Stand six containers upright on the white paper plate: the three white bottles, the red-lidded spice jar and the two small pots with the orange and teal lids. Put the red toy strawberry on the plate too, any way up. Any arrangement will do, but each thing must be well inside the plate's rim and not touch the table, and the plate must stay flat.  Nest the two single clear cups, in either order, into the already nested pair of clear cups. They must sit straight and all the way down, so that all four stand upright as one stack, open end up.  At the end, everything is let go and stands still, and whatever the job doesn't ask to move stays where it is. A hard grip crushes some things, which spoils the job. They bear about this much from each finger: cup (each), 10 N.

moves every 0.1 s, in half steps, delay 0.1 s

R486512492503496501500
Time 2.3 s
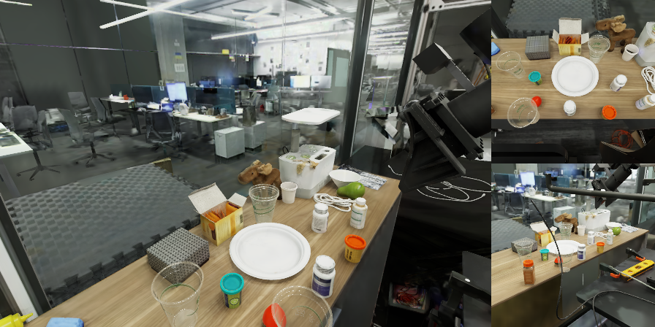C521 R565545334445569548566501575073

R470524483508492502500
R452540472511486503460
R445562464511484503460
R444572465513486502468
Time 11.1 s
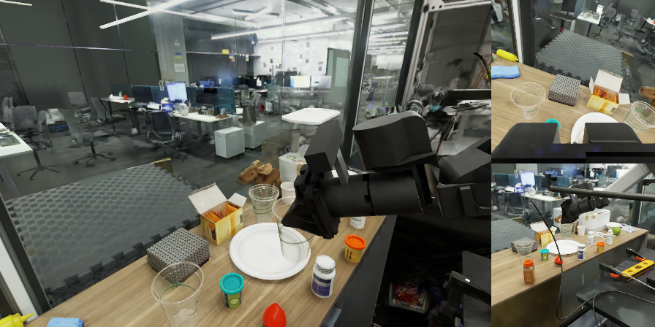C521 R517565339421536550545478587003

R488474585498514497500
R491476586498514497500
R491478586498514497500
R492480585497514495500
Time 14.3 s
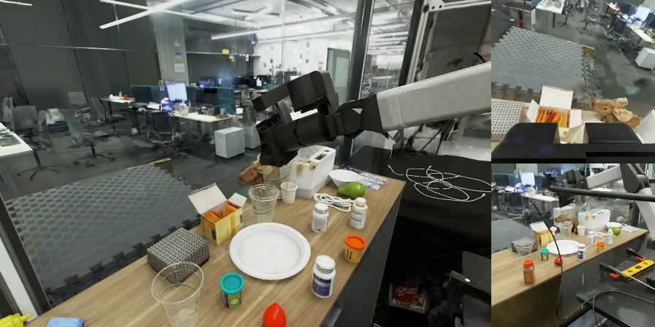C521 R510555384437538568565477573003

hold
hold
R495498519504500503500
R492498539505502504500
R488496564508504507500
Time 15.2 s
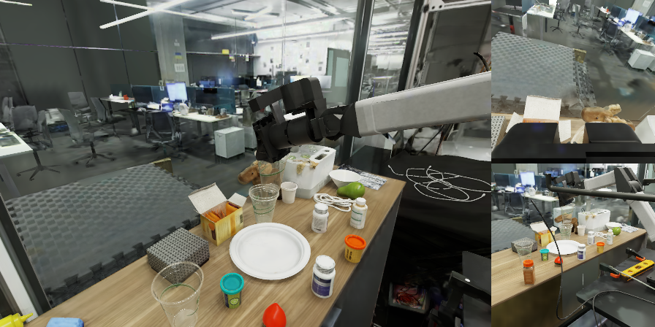C521 R508556398440533573570478568003

R485510559507500505500
R485536538502498499500
R482558526
R486578512496496493500
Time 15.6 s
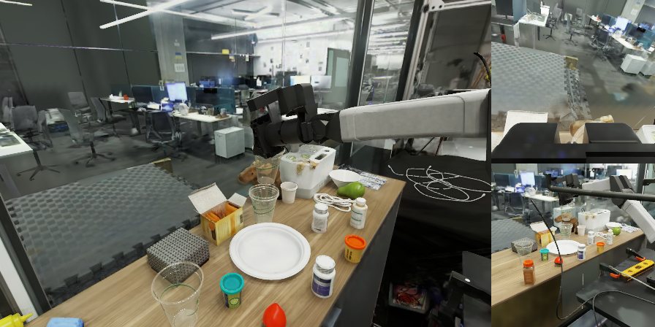C521 R507558408442528576574478564003

R485586506493496492500
R485582506496496493500
R485570506498498497500
R487540505
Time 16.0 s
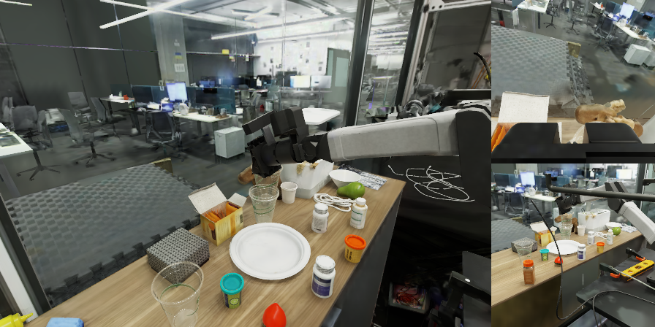C521 R506574410444536574572478565003

R485526506504498503500
R483514507505496504500
R482512508507496505500
R483514507507498505500
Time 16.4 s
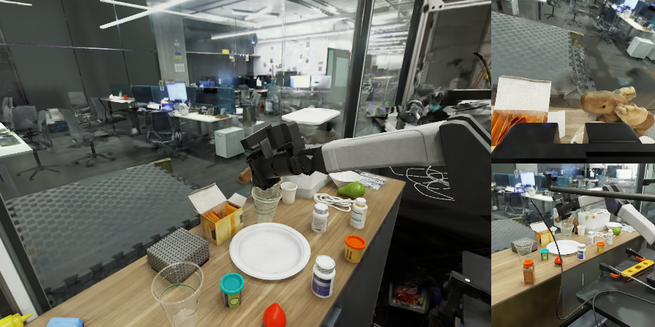C521 R506582410445540573572478566003

R485506506507498505500
R485504506507498505500
R485502506507498505500
R485500506507498505500
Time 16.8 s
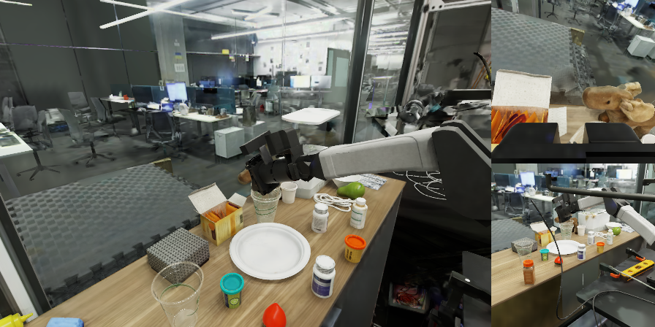C521 R506586410445541573571477566003

R485502506507498505500
R485500506507498505500
R485500506507498505500
R485494506508498507500
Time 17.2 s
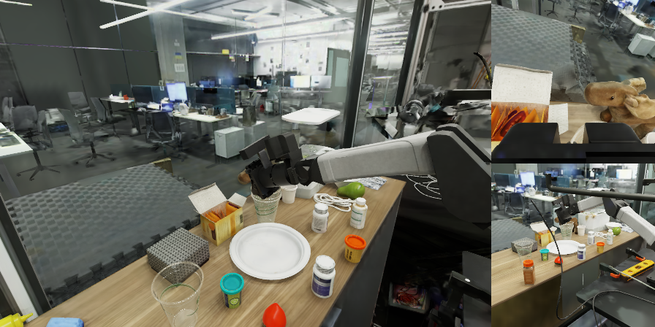C521 R506589410445542573571477566003

R485488506508498507500
R487488505508498507500
R487488505507498505500
R487488505507498505500
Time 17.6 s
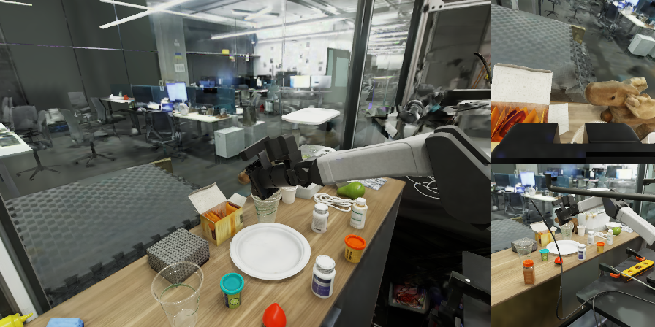C521 R506590410445541573571477566003

R487488505507498505500
R488488502506498506500
R489488501505498504500
R493490499
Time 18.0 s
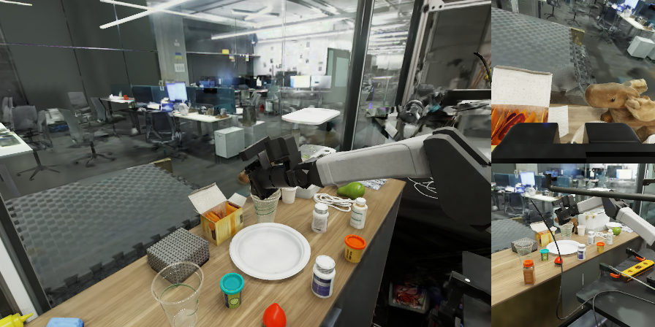C521 R505589411445539574572478566003

R495494498
R496498497
hold
hold
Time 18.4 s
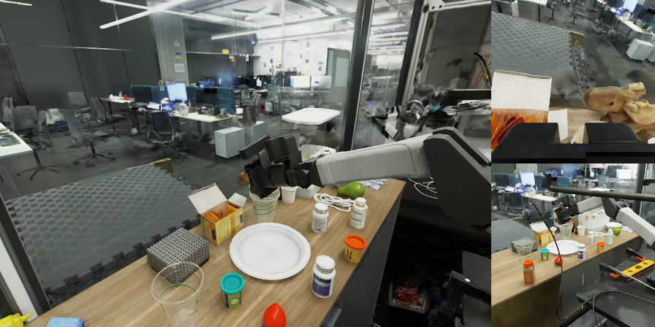C521 R504589411444538574572478566003

R500500500500500500519
R500500500500500500519
R502500499500500500511
hold
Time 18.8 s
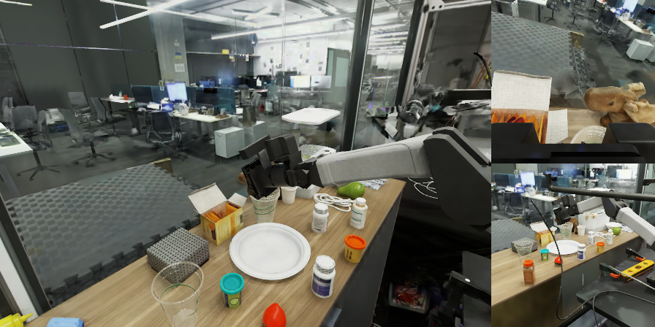C521 R504588411444537574572478566024

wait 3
R503488496
R503474494
R501452481499498498500
R500428468
R491424448499492498505
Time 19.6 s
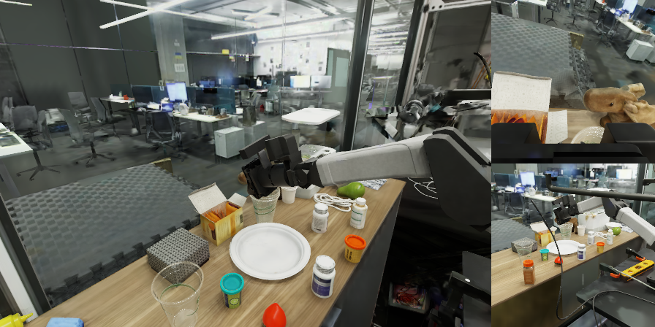C521 R504588411444537574572478566022

R478422423499488498505
R464426408500484500505
R456438401501482502500
R457450403501482502500
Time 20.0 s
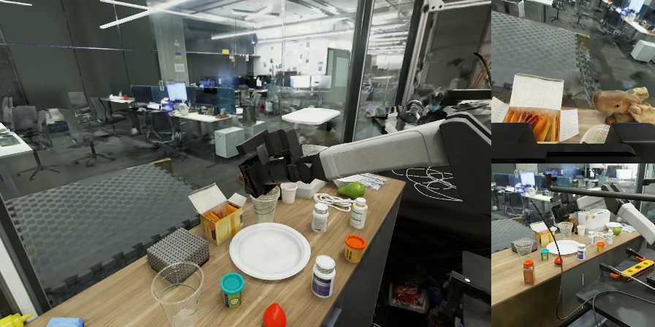C521 R502583402441539571569478569027

R460454412504484503500
R463452418505484504500
R465446421506484506500
R462440420507484508500
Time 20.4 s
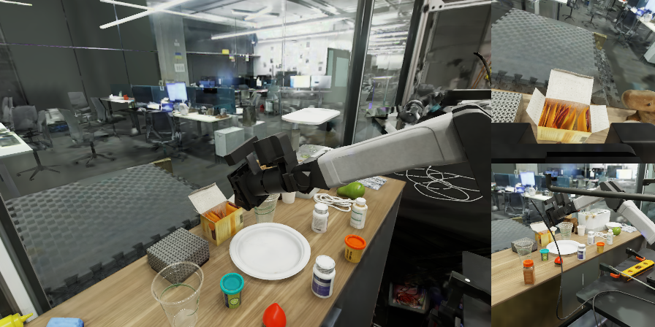C521 R495585389437542565562477575027

R459436420508484509500
R458438418508484509500
R459442415507484508500
R462448416505484509500
